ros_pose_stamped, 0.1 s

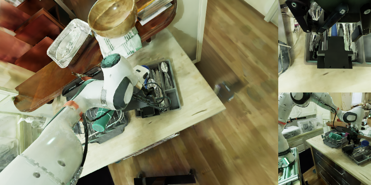R 629 -197 109, -16 -1 -99, 2 -100 1, 66. Camera 432 -375 766, 34 29 -89, -12 -93 -34
pose: {position: {x: 0.6294, y: -0.1965, z: 0.1087}, orientation: {x: 0.997, y: 0.008, z: -0.080, w: 0.003}}
gripper: {position: 0.0657}

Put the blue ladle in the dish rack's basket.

pose: {position: {x: 0.6286, y: -0.1956, z: 0.0764}, orientation: {x: 0.997, y: 0.011, z: -0.079, w: 0.001}}
